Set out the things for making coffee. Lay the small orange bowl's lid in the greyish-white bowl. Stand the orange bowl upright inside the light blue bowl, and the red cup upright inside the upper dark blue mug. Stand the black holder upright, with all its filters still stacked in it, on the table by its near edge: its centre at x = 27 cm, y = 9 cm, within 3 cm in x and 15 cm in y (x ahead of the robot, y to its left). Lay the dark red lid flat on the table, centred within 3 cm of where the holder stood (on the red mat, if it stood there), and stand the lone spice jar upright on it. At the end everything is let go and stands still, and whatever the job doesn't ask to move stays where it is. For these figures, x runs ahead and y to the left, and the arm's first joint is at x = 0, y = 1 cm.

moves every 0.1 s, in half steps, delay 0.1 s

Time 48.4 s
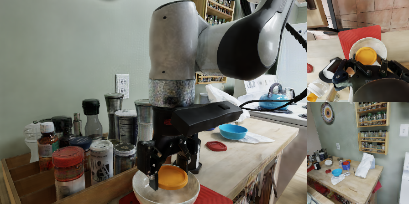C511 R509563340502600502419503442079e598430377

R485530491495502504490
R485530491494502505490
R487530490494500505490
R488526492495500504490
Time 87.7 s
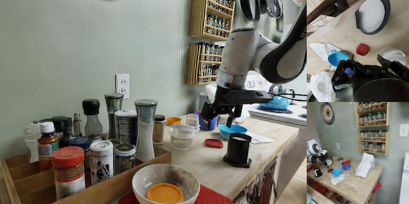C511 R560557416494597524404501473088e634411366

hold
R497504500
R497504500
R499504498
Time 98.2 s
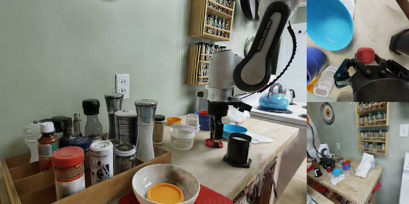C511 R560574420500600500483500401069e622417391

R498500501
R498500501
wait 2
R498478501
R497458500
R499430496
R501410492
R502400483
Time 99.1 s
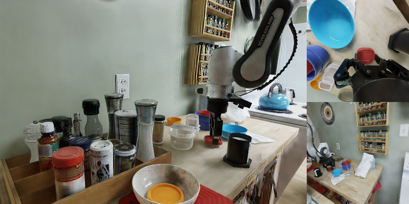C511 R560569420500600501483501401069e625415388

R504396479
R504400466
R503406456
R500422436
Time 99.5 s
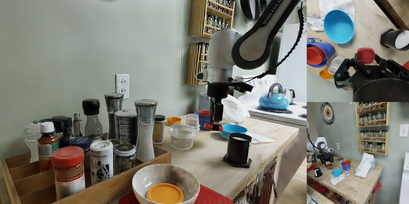C511 R559555419501600502482502402069e635411379

R495434420
R489454406496498501490
R486470399
R477482398
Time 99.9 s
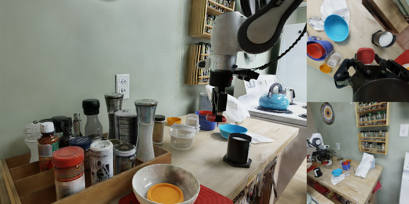C511 R557545409500600502484502401069e643409371

R470490398494504499490
R459492404494504499490
R449492410494504499490
R433490420492504499490
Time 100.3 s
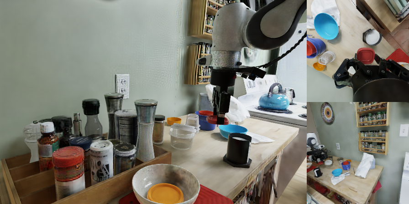C511 R553544396500600503485503401069e645409367

R422490424492504499490
R411500433490504498490
R404510438492502496490
R408534446492502493490
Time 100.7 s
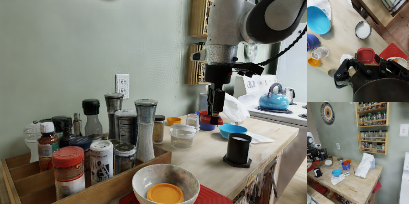C511 R544541387498600503484502401069e642409368

R412554450492502493490
R425578458492502493490
R434592463492502496490
R445602470493502498490
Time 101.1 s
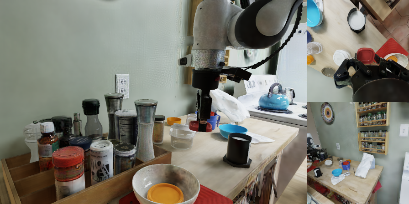C511 R535546382500600503484503401069e631411373

R455606472493502501490
R463580479493502501490
R469572484494502499490
R472562487
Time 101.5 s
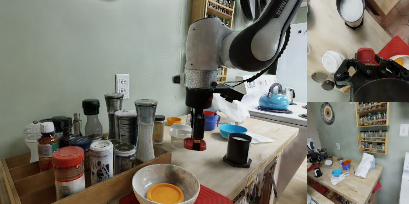C511 R532559380501600501484502401069e620416380

R473558488
R476548486
R477544488
R478540489
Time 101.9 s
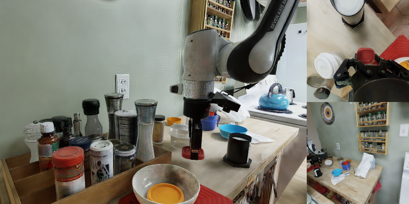C511 R531566380501600501484502401069e614419383

R480536491
R481536489
R481532489
R481532489
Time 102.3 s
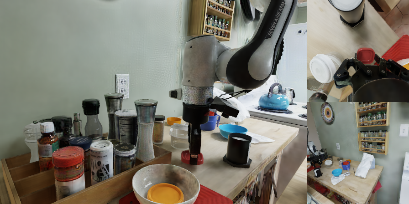C511 R531569380501600501484501401069e611420384

R481532489
R483530491
R483526491
R483522491
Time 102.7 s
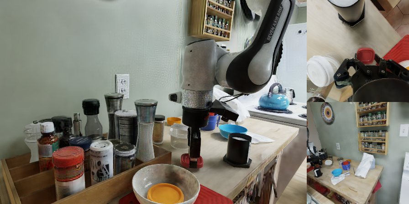C511 R531571380501600501484501401069e610422385

R483518491
R483514491
R483514491
R483514491
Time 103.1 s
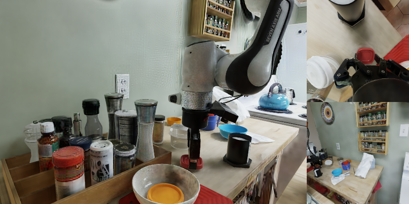C511 R530572380501600501484501401069e609422385

R487514493
R491512495
R496506498
hold
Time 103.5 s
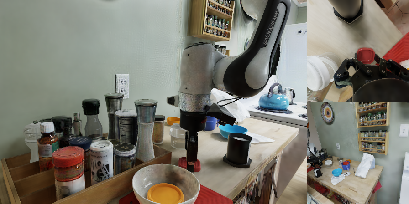C511 R529574379501600500483500401069e607424386

hold
hold
hold
R503500500500500500514
R503500500500500500513
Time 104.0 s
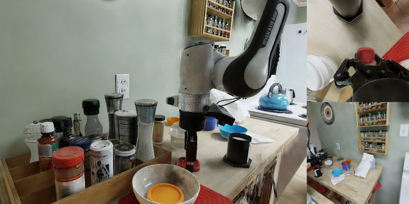C511 R528574379501600500483500401069e607424386

R503500500500500500513
R502500499500500500507
hold
hold
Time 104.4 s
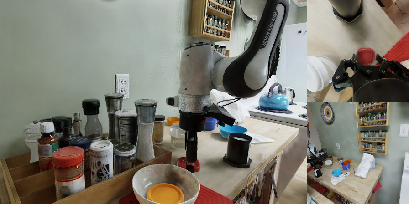C511 R528574378501600500483500401082e607424386

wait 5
R501474502
R501450502
R501424504
R506404508
R514394517499500496505
R518394526499498496505
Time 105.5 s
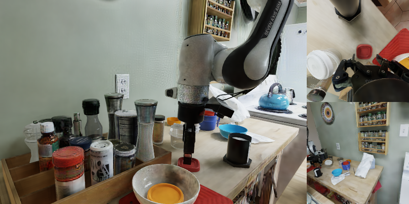C511 R526566379499600501482500402083e611421384

R521402539
R523410548496496495500
R523424558496496495500
R523434564496496495500
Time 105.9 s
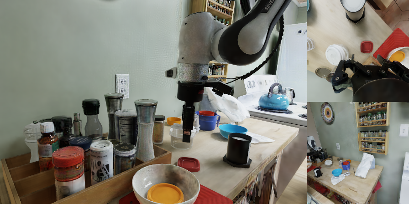C511 R526553385498600502481501402087e620416381

R518446570496496495500
R513454574493496495500
R502458576493494495500
R493458575493494495500
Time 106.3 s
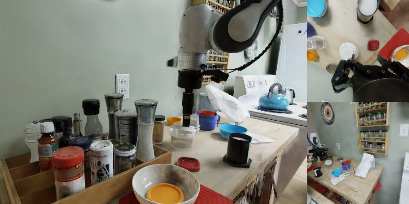C511 R527546396499600503481502402087e625414380

R481458569492496496500
R469460563492496496500
R458464557492496496500
R447468552491494495500
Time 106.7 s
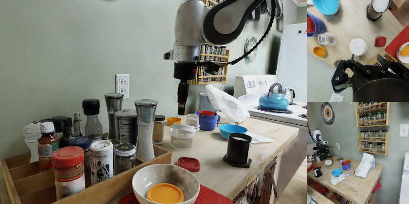C511 R524539408498600504481503402087e625414382

R438474550491494495500
R435480547491494495500
R449490536491494495500
R455500533493492495500
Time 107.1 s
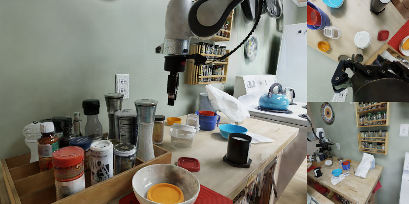C511 R516534415498600502480502402087e621416386

R461506531495492494500
R464506529495492494500
R467506526495494494500
R477504519493494495500
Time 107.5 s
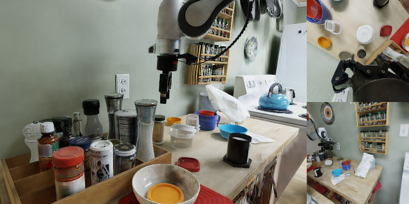C511 R510534420498600502480502402087e617419390

R483510514495494494500
R490514510495492494500
R493518508496492495500
R495520507496494495500
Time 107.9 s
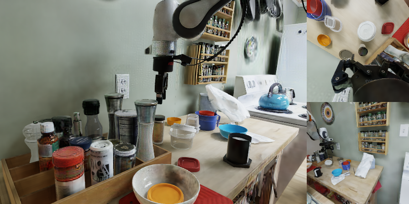C511 R507535422498600501480501402087e614421392

R493520508496494495500
R493516508496494495500
R494512505496494498500
R495508504496494498500
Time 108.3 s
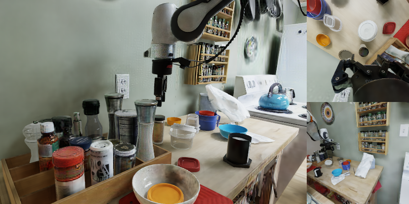C511 R507538422499600501481501402087e613422393

R497504502496494498500
R497502502496494498500
R497502502496494498500
R498502501496494498500
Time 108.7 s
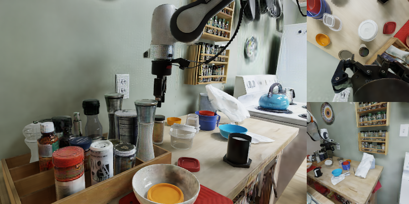C511 R506538423499600501481501402087e612422393

hold
hold
hold
R502498496
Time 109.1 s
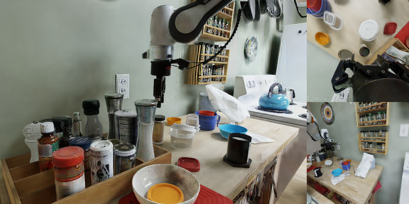C511 R506539423500600500484500401087e611423394

R502498496
R501498494
R501498494
R501498494
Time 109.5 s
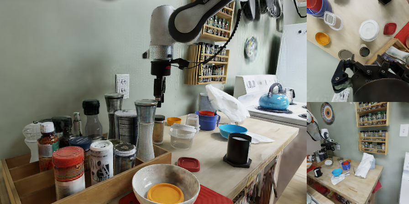C511 R506539423501600500484500401087e611423394

hold
hold
hold
hold
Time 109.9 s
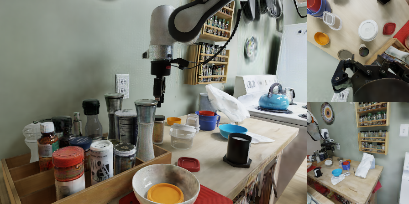C511 R506539423500600499483499401087e611423394

hold
R500520500
R500540500
R500558500
R498568501
R495566504
R493550508505500503500
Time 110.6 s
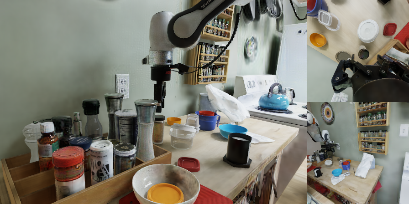C511 R507545422502600497483497401087e609425396

R493540511508500504500
R494532512508500504500
R494530512508500504500
R496530511510500502500
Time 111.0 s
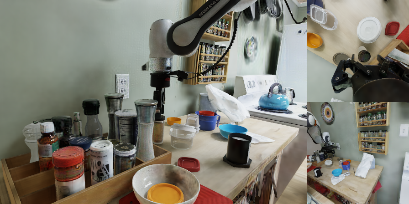C511 R506550421502600495483496402087e607427398

R496528511510500502500
R496530511510500502500
R495530509510500502500
R495528509511500504500
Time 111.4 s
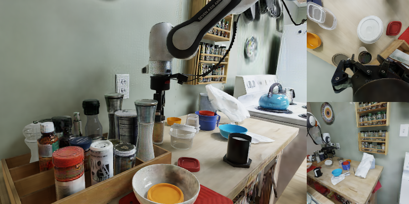C511 R507552422502600495483496401087e606428398

R495522509511500504500
R496518508510502502500
R496512508510502502500
R496510508510502502500
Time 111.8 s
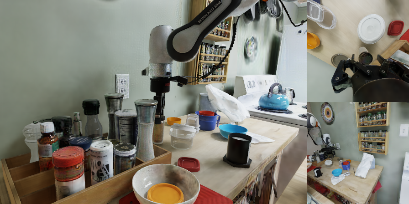C511 R506554422502600495484496401087e606429399

R496510508510502502500
R496510508510502502500
R497510505508502504500
R498508501
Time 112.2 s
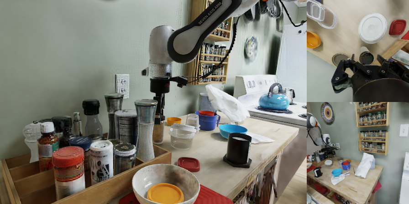C511 R506555423501600498484498401087e605429399

R500504500
hold
hold
R501496502
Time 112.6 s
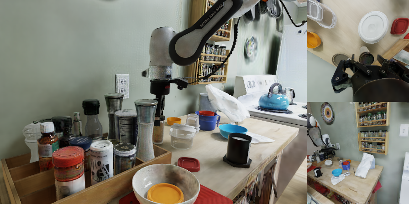C511 R506556422500600500483500401087e605429398

R501498502
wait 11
R500498500499500498460
R502498499499500498460
R503498500499500498460
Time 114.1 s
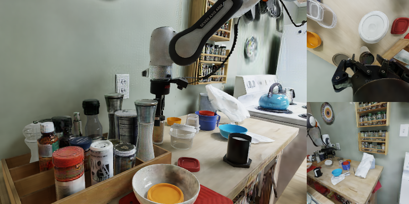C511 R506556423500600500483500401080e605429398

R503498500499500498460
R503498500499500498460
R502498499499500498460
R502500499499500498460
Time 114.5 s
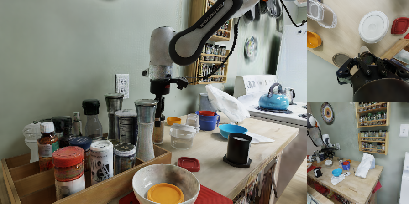C511 R506555423500600500483500401049e605429398

R502500499499500498460
R502500499499500498460
hold
hold
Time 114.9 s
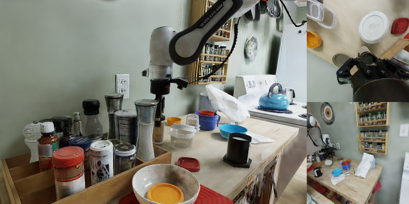C511 R506556423500600500483500401049e605429398

hold
hold
R499474498
R497450500
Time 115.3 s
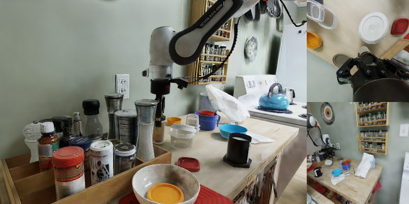C511 R506555423501600500483500401049e606428398

R496422498
R495402497
R496394495
R498392494
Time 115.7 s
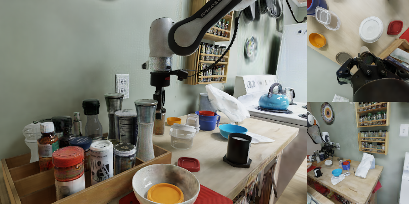C511 R506546423502600500482501402049e608426396

R500396490
R502400486
R506406475
R509410467
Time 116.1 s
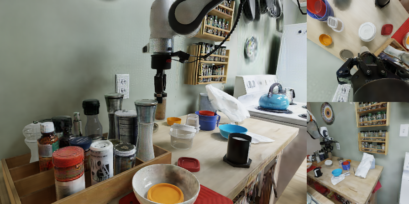C511 R507531422502600501482501402049e614421392

R518428449
R527442435
R536472423
R543494417
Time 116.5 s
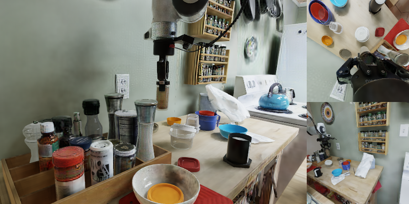C511 R509520415502600500483500402049e619417387

R548516416
R545530418
R539538420501504507490
R534542424502504509490
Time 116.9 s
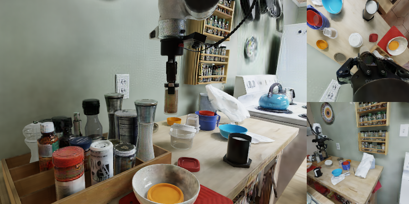C511 R516523403504600499485499401049e624414382

R532544425502504509490
R531544427503504510490
R528546426502506512490
R525544432500506510490
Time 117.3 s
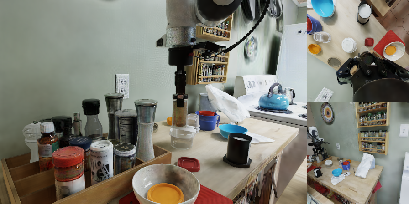C511 R522530392505600499485500401049e626413378

R516530449500506510490
R510526458500504510490
R505524465500504510490
R502524468500504510490
